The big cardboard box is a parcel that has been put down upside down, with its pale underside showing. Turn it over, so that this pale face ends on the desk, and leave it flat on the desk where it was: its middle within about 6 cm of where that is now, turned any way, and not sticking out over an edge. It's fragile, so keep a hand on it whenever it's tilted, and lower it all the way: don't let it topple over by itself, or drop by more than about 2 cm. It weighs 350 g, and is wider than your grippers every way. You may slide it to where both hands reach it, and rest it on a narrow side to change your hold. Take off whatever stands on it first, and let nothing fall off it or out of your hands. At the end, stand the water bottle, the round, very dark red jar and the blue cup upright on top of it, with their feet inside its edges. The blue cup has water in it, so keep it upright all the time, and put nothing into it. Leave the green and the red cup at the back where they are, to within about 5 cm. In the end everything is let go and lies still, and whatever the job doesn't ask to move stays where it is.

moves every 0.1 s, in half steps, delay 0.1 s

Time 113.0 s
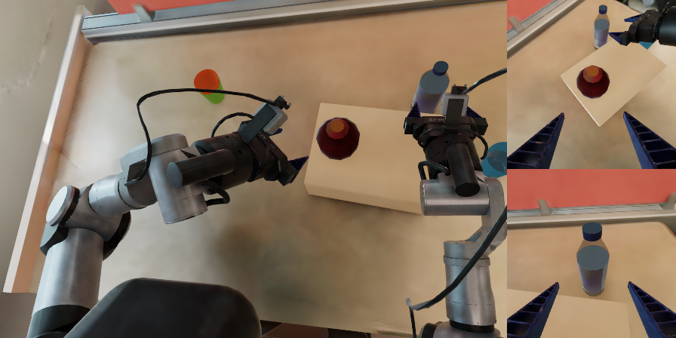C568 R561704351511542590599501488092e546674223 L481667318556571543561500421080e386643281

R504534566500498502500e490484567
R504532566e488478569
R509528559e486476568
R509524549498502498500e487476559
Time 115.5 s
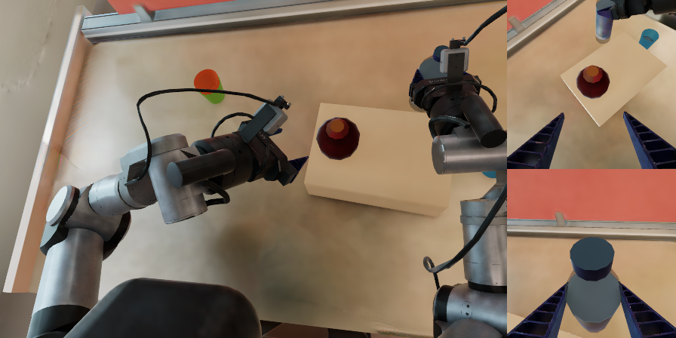C568 R557687364498544590600501502064e553663237 L481667318556571543561500421080e386643281

R476388478504482500490
R476388478504484500490
R478396482504486498490
R480406484504486498490
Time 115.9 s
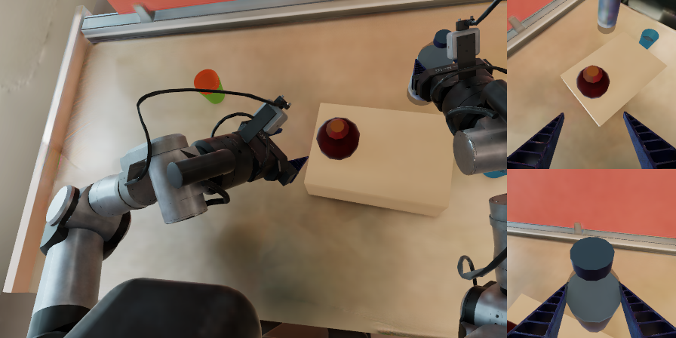C568 R552667358487544589599501514064e560656235 L481667318556571543561500421080e386643281

R491444493504492500490
R500474500
R500494502
R500494502
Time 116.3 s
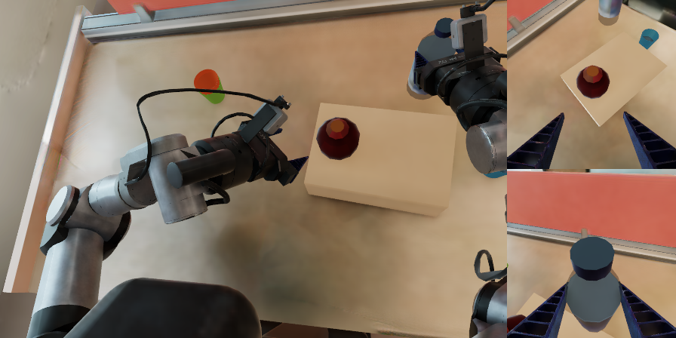C568 R550659357483543589598500519064e563652236 L481667318556571543561500421080e386643281

R500492502
R498492502
R500494502
R500494502
R500496500
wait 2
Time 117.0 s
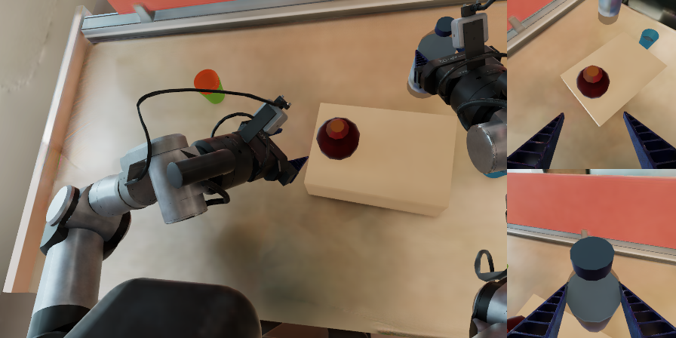C568 R550658357483542589598500519064e563652236 L481667318556571543561500421080e386643281

hold
R489522493e495514492
R463570473498498498490e479548472
R435618446496498498490e459582444
R423624427e447592421
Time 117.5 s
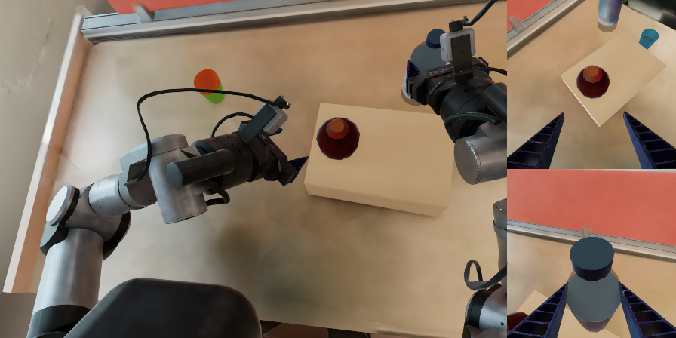C568 R545666354483542589598499519064e560658232 L481667318556571543561500421080e386643281

R431596424e444578419
R457554446502502502490e460548439
R484520475e483520471
R495504494
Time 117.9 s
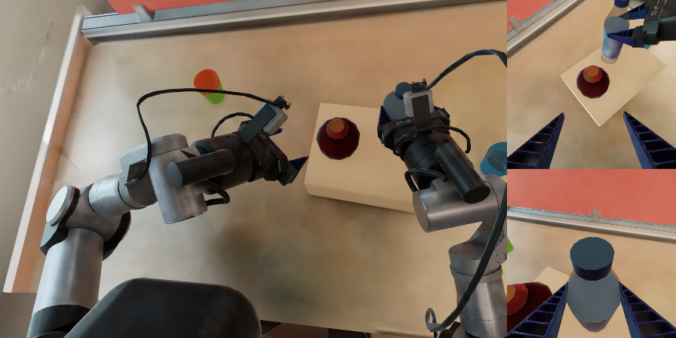C568 R535683342484542589598500518064e551671219 L481667318556571543561500421080e386643281

hold
hold
hold
R498502500500498500540
R498502500500500500540
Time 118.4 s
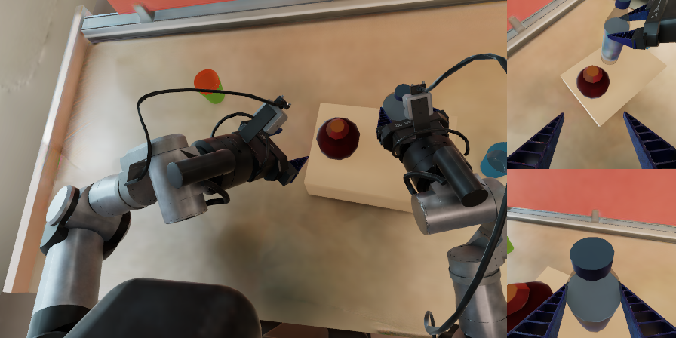C568 R534682342483542589598500518066e551672218 L481667318556571543561500421080e386643281

R500502498498500500534
R498504498498500500514
R504490482
R507478461
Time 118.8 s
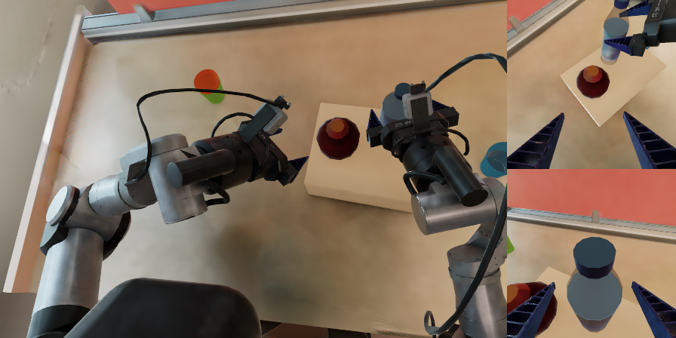C568 R534682341483542589598500518102e551671217 L481667318556571543561500421080e386643281

R515464440
R516456430
R528448435498506500500
R539444444496514498500
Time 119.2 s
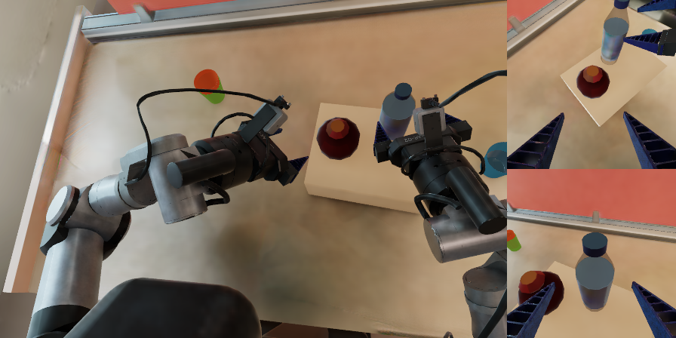C568 R537675330484542589598501518102e555669210 L481667318556571543561500421080e386643281

R545448464496518498500
R544456478496520498500
R527474491498512498500
R508488497
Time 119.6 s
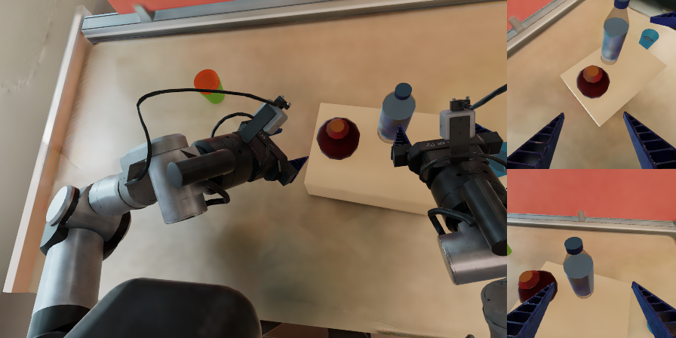C568 R545666323494545589600501506102e558666208 L481667318556571543561500421080e386643281

hold
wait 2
R504508500e500500496
R511528505498496502500e499502488
R523558510495494507500e496502480
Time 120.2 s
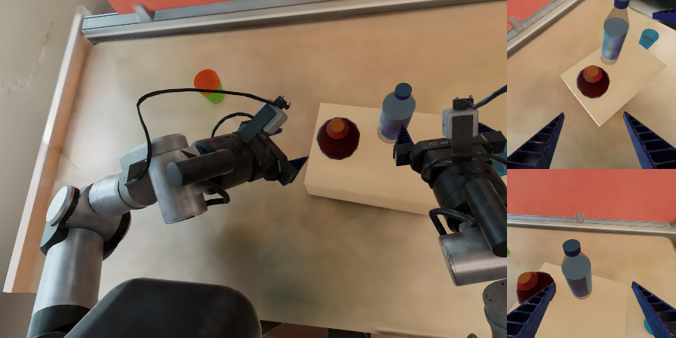C568 R546665323494545589600500506102e559666208 L481667318556571543561500421080e386643281

R543588510493496509500e495504472
R561608507495500509500e493504465
R582626495495506509500e492502459
R600638477497514508500e490502455
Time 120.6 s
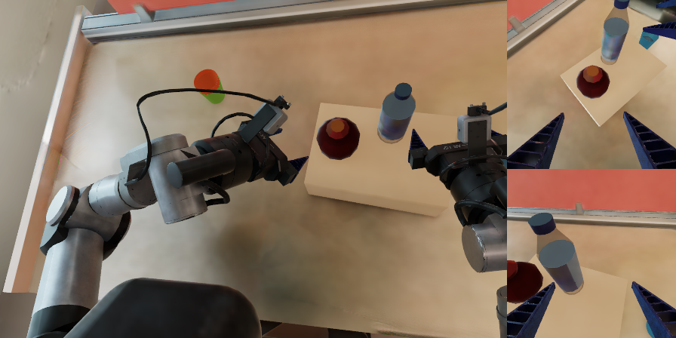C568 R555682325490546588599505509102e558666202 L481667318556571543561500421080e386643281

R619642459496520504500e490500455
R631642438494524499500e490498457
R632630426493528495500e491498463
R619614417493528493500e491498467
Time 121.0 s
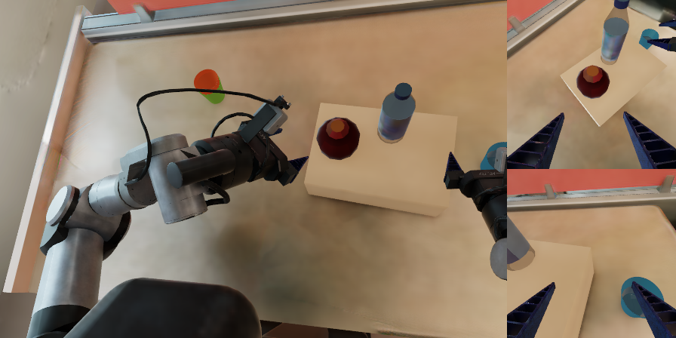C568 R579708317501547588600505496102e556666194 L481667318556571543561500421080e386643281

R592588425493522493500e492498475
R556554449493514495500e495498484
R520522478498506498500e497500494
R504506496
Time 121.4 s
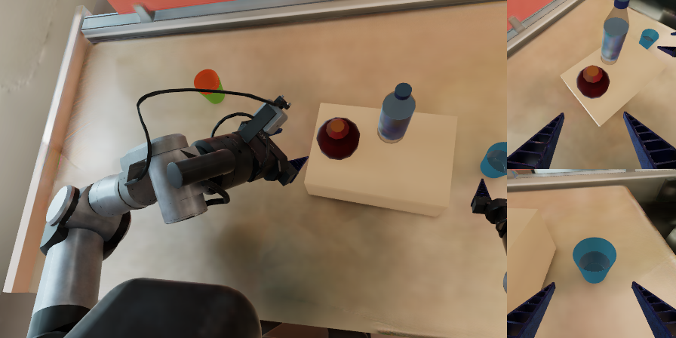C568 R595723305515550585599500483102e555665189 L481667318556571543561500421080e386643281

R500504498
R498504498
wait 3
R503508508e503502512
R509522529e505510538
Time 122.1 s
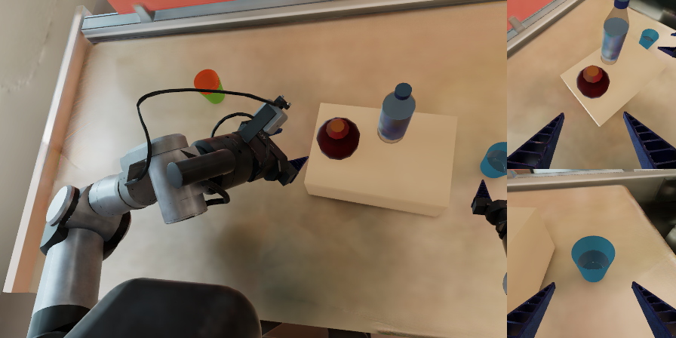C568 R595724304515550585598500482102e555666190 L481667318556571543561500421080e386643281

R515536557500500502500e505516572
R515542575e505518594
R513542579e501512598
R508534568e498506587
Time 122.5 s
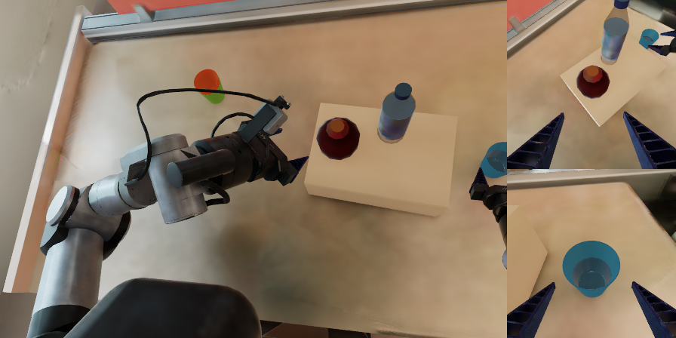C568 R598731316515550585598500483102e555668202 L481667318556571543561500421080e386643281

R504520544e497502558
R502508520e498500524
R501502506
hold
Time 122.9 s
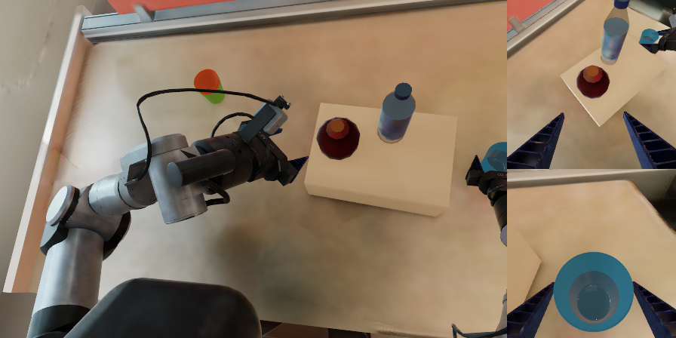C568 R599734323515550585598501482102e555669213 L481667318556571543561500421080e386643281

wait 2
R500500500500498498494
R500500500500498498494
R500500500500500500487
R500498500500500500487
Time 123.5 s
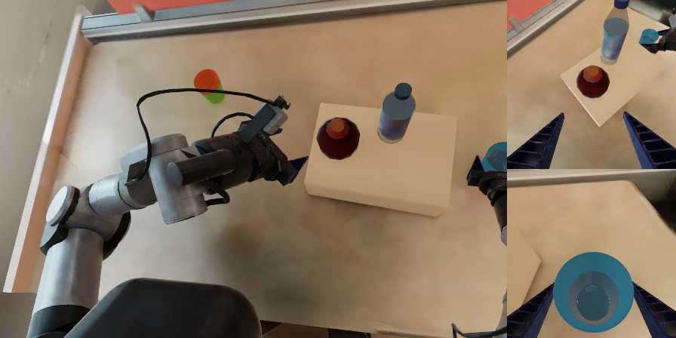C568 R599734323515550585599500483096e555669213 L481667318556571543561500421080e386643281

R500498500500500500487
R500500500500500500487
R500500498500500500487
R500500498500500500487
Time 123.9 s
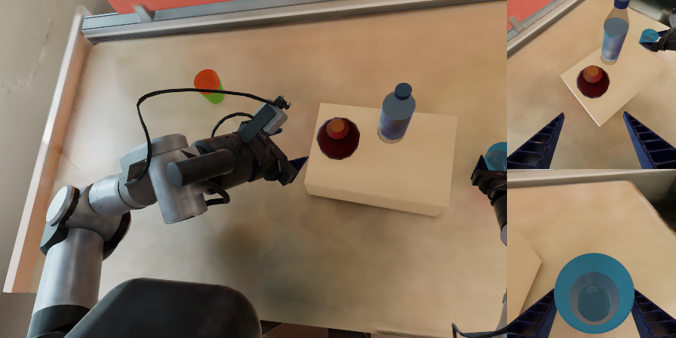C568 R598734323515550585599500483077e555669212 L481667318556571543561500421080e386643281

R496480498500498500487
R490460497500496500494
R468432497500486498494
R445418493500478498494e535462449
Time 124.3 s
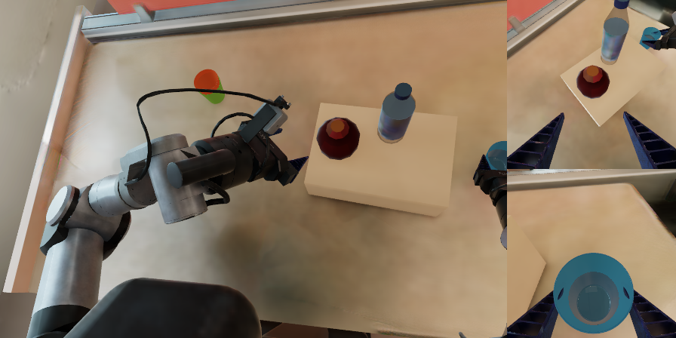C568 R597729322513550585599501485074e558666209 L481667318556571543561500421080e386643281

R435406492502474498504e537456448
R431404490502472498500
R431400490502474500500
R433398490502474500500
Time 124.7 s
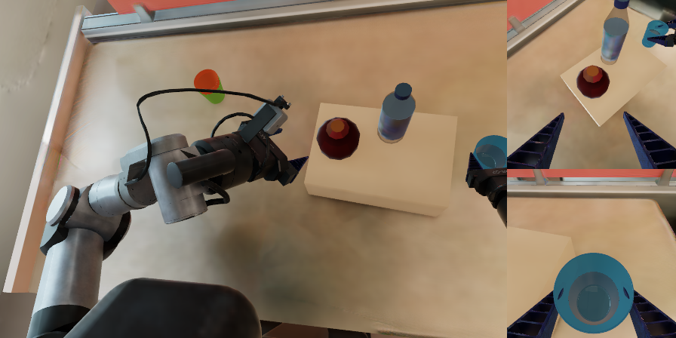C568 R584711320497550586600500503074e564658199 L481667318556571543561500421080e386643281

R433400490500474500500
R435402490500474498500
R445416491502478498500
R455432492502482500500
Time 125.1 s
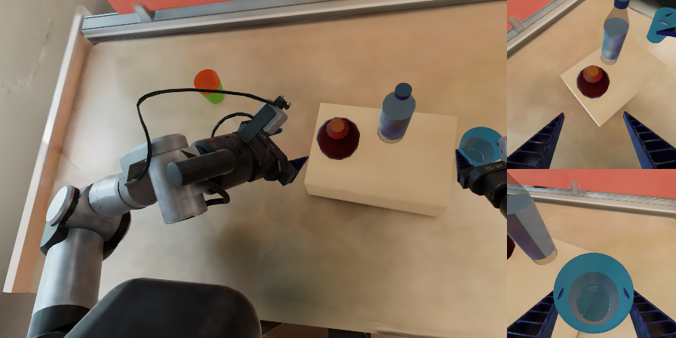C568 R570692318482551584598501521074e569649195 L481667318556571543561500421080e386643281

R478462496502490500500
R496484500
hold
hold
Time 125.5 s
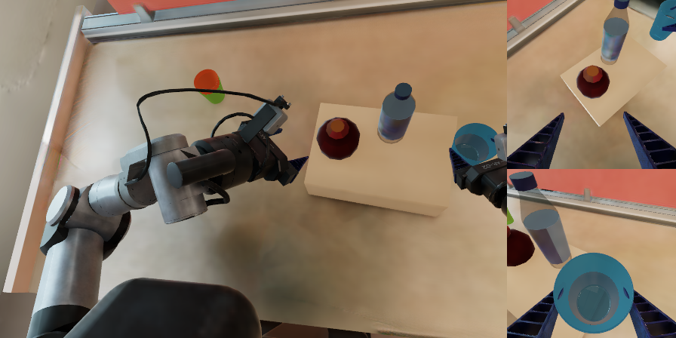C568 R566686317476550583596500527074e571647194 L481667318556571543561500421080e386643281

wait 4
R490514497e494510499
R467550489498500500500e475542490
R434584482e450574484
R408588484e432588484
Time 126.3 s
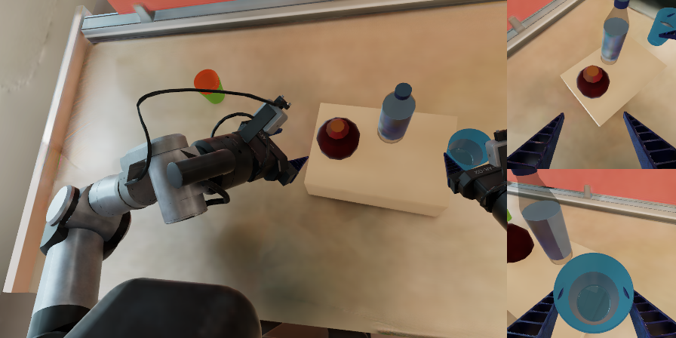C568 R563692316478551583596499526074e567652193 L481667318556571543561500421080e386643281

R407566492e431578488
R432536498e451550494
R468510501e480520498
R490502501
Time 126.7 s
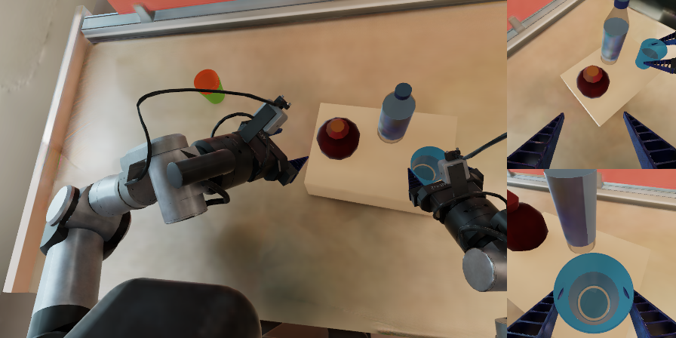C568 R548704314477551583596500527074e556665191 L481667318556571543561500421080e386643281

hold
hold
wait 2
R498500500502500500530
R498500500502500500530
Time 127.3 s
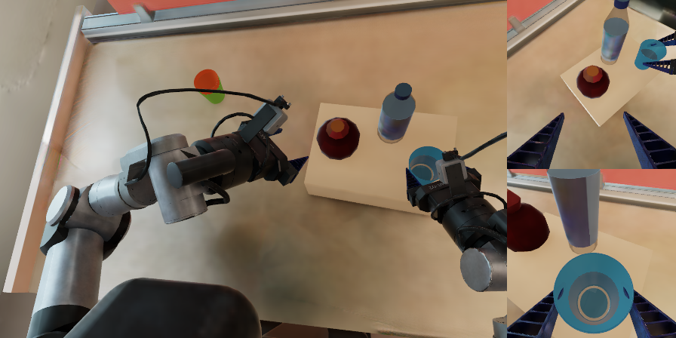C568 R548704314477550583596500527079e556665191 L481667318556571543561500421080e386643281

R500500500500500500520
hold
R508482473
R515464446
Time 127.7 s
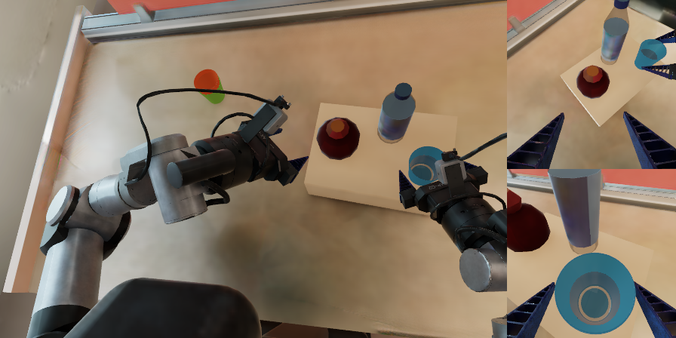C568 R547704313476550583596501527102e556664189 L481667318556571543561500421080e386643281

R525448421
R528438409
R530428407
R530424411
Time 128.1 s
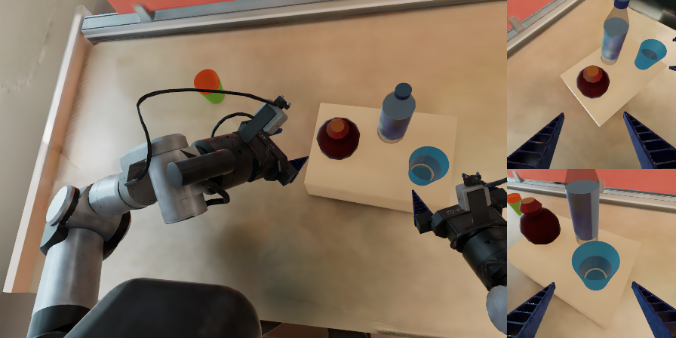C568 R551693297476550583596501527102e556656175 L481667318556571543561500421080e386643281

R527428423
R524436434
R515464463
R509490487
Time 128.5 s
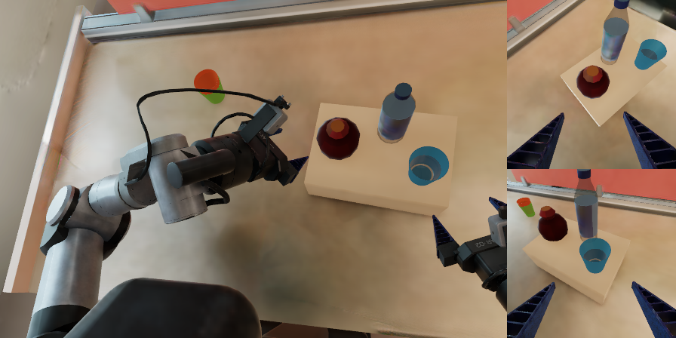C568 R556679283476550583596501527102e553647163 L481667318556571543561500421080e386643281

hold
hold
hold
hold
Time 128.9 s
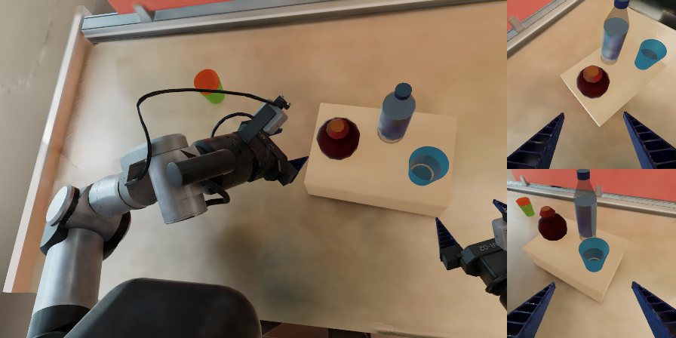C568 R556679282477550583596500527102e552646162 L481667318556571543561500421080e386643281

hold
hold
hold
hold
